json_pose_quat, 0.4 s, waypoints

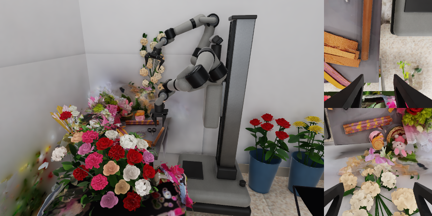R 395 -148 428, 29 0 -96, 96 0 29, 89. L 297 170 132, -2 0 -100, -100 -1 2, 38. Camera 131 1233 631, 13 -93 -34, -99 -14 0
{"right": {"position": [0.395, -0.148, 0.428], "rotation": [0.103, 0.699, 0.700, 0.105], "gripper": 0.089}, "left": {"position": [0.297, 0.170, 0.132], "rotation": [0.009, 0.711, -0.704, -0.007], "gripper": 0.038}}

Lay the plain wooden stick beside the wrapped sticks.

{"left": {"position": [0.317, 0.085, 0.052], "rotation": [0.004, 0.669, -0.744, 0.000], "gripper": 0.031}}
